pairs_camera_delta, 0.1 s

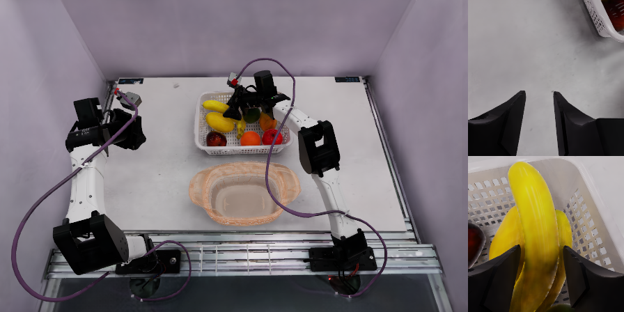R -28 -182 1117, -91 0 41, 22 -84 50, 50. L -299 -63 904, 33 -27 90, 91 34 -23, 35. Camera 959, -2 -50 -86

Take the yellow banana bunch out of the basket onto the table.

R: position x=-5 y=+6 z=+11 rotation rx=-0.1 ry=+0.8 rz=+0.1 grip=-41 | L: position x=+0 y=+0 z=+0 grip=-1
